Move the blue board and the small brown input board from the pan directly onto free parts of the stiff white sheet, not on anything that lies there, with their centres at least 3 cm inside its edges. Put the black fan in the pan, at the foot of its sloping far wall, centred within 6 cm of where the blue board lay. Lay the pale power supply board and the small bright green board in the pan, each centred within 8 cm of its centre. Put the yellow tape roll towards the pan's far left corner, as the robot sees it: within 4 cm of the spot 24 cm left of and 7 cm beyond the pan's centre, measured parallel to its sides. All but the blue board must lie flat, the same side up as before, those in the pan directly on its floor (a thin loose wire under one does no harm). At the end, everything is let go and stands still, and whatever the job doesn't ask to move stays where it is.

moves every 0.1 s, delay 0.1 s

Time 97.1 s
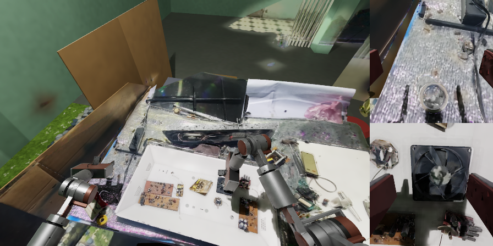C546 R552711349493600501518500598061e591650274 L395705374498568573600501502084e393658235 E500547

R509497472503498509500e483512451
R525499466503501507500e482510446
R540502459503503504500e482507442
R556507450501505501500e482503440
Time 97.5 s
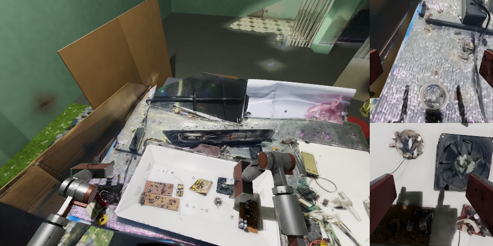C546 R559709337482598507515496599061e585655253 L395705374498568573600501502084e393658235 E500547

R567510440499507497500e483499441
R572510431498507494500e485496443
R573508425496507492500e487493448
R568505424494507491500e489491455
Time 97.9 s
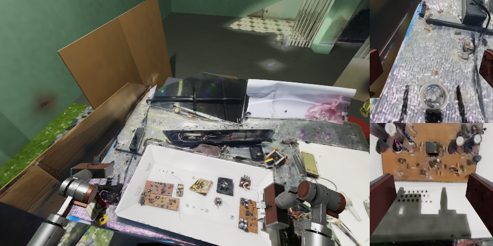C546 R585712315486599508522495597061e579655231 L395705374498568573600501502084e393658235 E500547

R557501431494505492500e491491463
R542498446495503493500e494493474
R523498467496502496500e497495485
R508499488e499498495
